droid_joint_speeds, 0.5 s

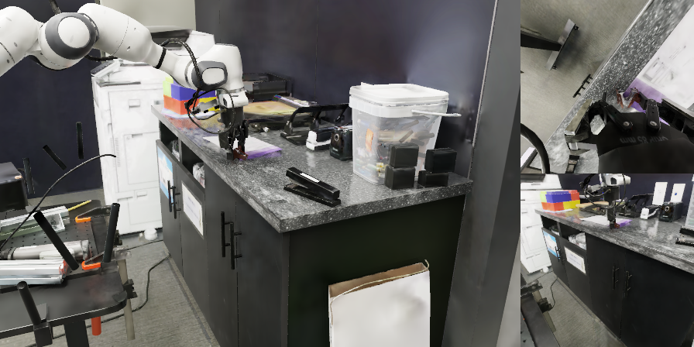R joints 30 58 -20 -62 17 121 59, 756 238 120, 7 -1 -100, 74 67 4, 66. Camera 310 -1146 579, 34 88 -34, 93 -36 0

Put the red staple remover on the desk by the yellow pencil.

[-0.02, -0.01, 0.03, -0.01, -0.02, 0.01, 0.00, 0.22]
